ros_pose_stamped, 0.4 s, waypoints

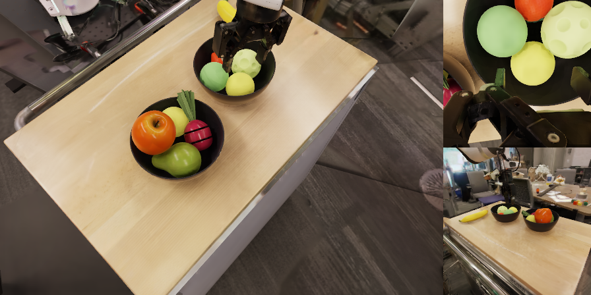R 646 7 89, -4 -20 -98, 36 91 -20, 73. Camera 891 -336 557, -30 34 -89, 75 66 0
pose: {position: {x: 0.6462, y: 0.0075, z: 0.0890}, orientation: {x: -0.182, y: -0.978, z: 0.103, w: 0.000}}
gripper: {position: 0.0727}

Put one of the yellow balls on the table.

pose: {position: {x: 0.6514, y: -0.0024, z: 0.0374}, orientation: {x: -0.182, y: -0.978, z: 0.099, w: -0.011}}
gripper: {position: 0.0722}
